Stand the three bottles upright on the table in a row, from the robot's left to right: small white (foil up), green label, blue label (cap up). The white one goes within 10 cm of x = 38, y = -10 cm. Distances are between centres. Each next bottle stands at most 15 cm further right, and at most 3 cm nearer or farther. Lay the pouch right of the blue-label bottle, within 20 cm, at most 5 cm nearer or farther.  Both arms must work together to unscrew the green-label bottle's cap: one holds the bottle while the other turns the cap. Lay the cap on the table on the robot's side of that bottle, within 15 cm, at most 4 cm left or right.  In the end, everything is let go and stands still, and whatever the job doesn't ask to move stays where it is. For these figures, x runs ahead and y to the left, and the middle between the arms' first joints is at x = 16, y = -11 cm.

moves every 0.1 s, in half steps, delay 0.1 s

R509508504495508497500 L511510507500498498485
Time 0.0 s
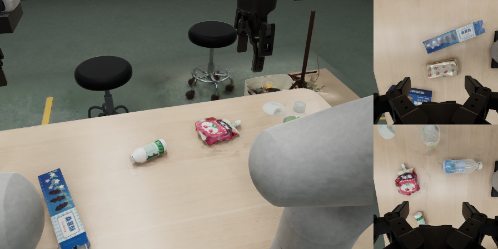C538 R535582408500600500521500402085e561498292 L413585376499600499522499402085e440499262

R518514509489518493500 L521522514500494494485
R542534521474542481500 L552552532499488487486
R563554535460560471500 L581582547497480479500
R582572552445576463500 L604610560494476474500
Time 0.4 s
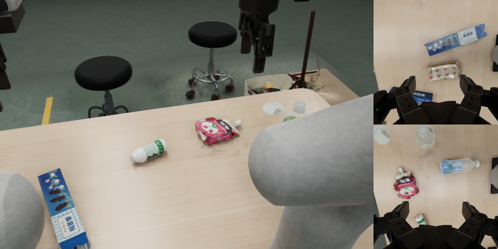C538 R539583407503600495506494400085e559496298 L417587379504600501525500403070e439497265

R586584565436584459500 L613626566491472471500
R589592572432588458500 L616634571491472471500
R588594576430588457500 L614634572491470471500
R588592576432588458500 L614632572491470471500
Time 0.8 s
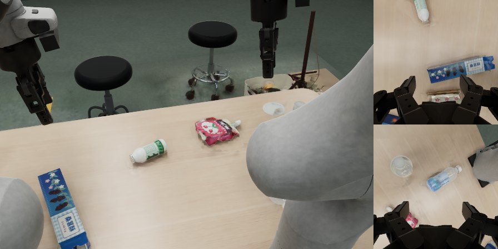C538 R551594413511592463460470413085e553492325 L434604389518598502537495407070e435493279

R586588574432588458500 L612630570489470470500
R589582572434590458500 L614626572489470470500
R591580573434590458500 L613624576490470473500
R585580571436590459500 L612622580492474473500
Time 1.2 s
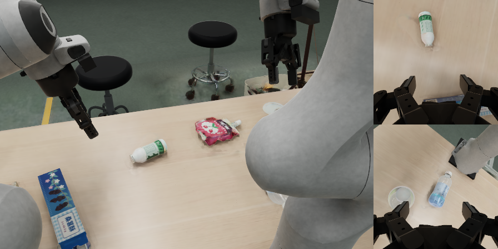C538 R565606421505574433421462453085e555499361 L450620397533594504550486414070e434491301

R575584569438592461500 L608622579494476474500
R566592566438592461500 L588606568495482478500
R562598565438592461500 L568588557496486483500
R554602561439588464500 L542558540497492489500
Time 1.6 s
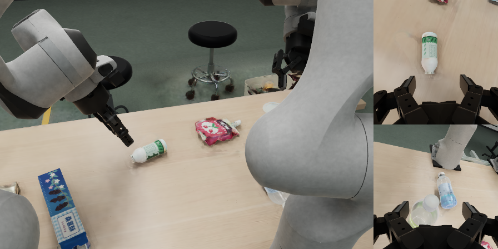C538 R576617428480553417404474506085e563518386 L465635406543590506557478421070e436494321

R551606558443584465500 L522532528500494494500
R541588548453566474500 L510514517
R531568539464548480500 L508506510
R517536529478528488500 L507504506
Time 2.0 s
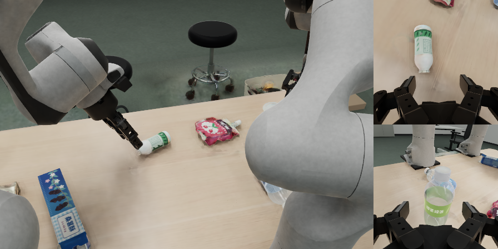C538 R583631433455537419412495546085e572539399 L467638409545589506558476422070e437497328

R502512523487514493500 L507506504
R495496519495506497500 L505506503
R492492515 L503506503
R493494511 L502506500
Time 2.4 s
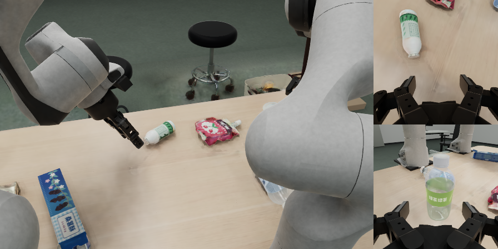C538 R584633435452535420414499551085e575546401 L467638409546589507558476422070e437497329

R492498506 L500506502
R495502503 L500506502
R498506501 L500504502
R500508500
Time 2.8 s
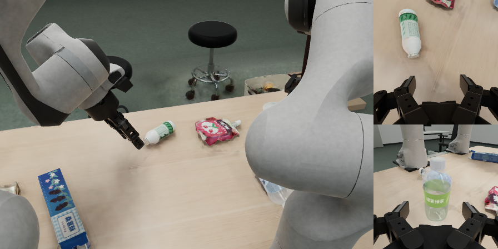C538 R583632436451535420415500552085e575547401 L467639409546589507558476422070e437497329

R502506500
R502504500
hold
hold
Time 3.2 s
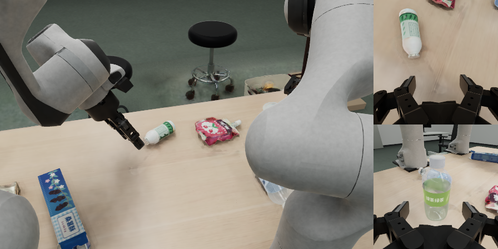C538 R583633436451534420415500552085e575548402 L467639409546589507558476422070e437497330

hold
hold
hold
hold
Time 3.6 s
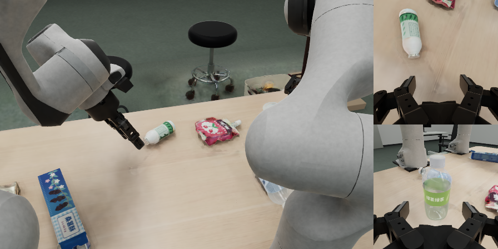C538 R583633436451534420415500552085e575548402 L467639410546589507558476422070e437497330

hold
R496502493 L502498509
R491504487 L506498518501498502500
R479510470 L516498541505492505500
R469516453 L525502562506488508500
R461520436 L535504579508482508500
R453516426 L541508589508480508500
